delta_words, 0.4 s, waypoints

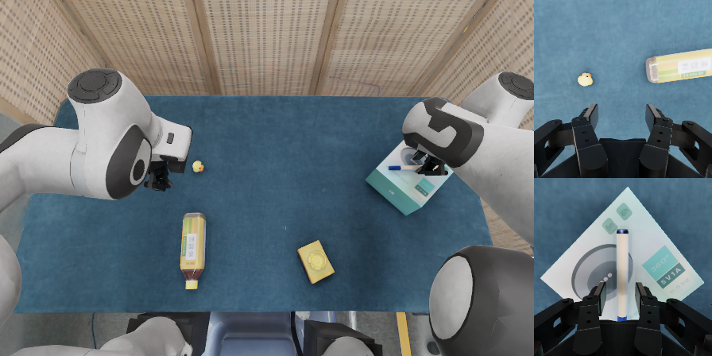R 432 720 317, 0 100 0, 1 0 -100, 34. L -224 644 258, 0 100 2, -12 2 -99, 54. Camera 863, 1 94 35, 100 -1 0

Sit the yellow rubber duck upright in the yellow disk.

R up 76 near 2 tipaway 0 open 51 L right 16 down 131 away 97 tipnear 1 open 1
